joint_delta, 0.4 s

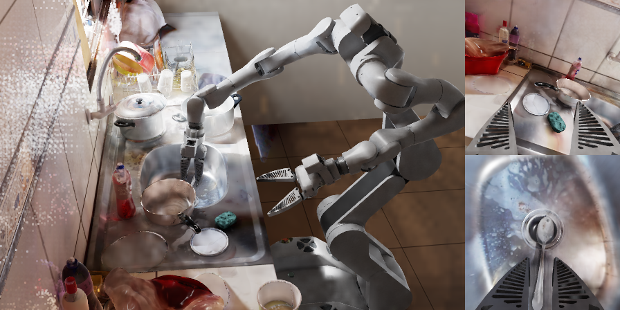R joints -5 -40 -63 -75 -5 -37 59, 561 -197 -98, 12 19 -97, 97 -21 7, 44. L joints 126 -18 -8 -163 -16 23 -13, 332 262 177, 92 1 -38, 15 -94 32, 119. Camera 564 1572 1241, -8 -82 -56, -100 10 0

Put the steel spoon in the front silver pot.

R498500499500497503498501
